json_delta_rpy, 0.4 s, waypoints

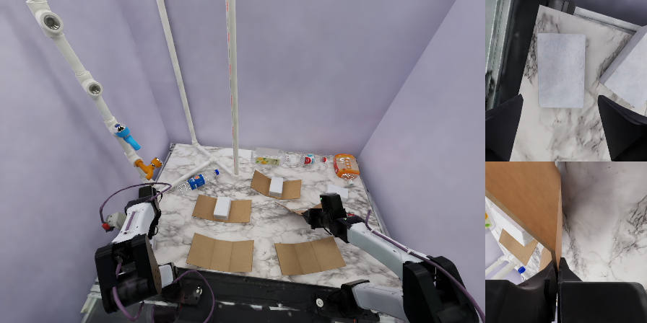R 305 -193 83, 60 8 -79, -79 -8 -61, 3. L 149 457 78, -16 59 -79, 97 26 -1, 86. Camera -130 58 851, 68 4 -73, 7 -100 2

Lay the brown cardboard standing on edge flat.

{"right": {"position": {"x": 2.6, "y": 0.0, "z": -1.0}, "rotation": {"roll": -0.6, "pitch": -1.7, "yaw": -0.5}, "grip": 0.00}, "left": {"position": {"x": -0.1, "y": 0.2, "z": 0.1}}}
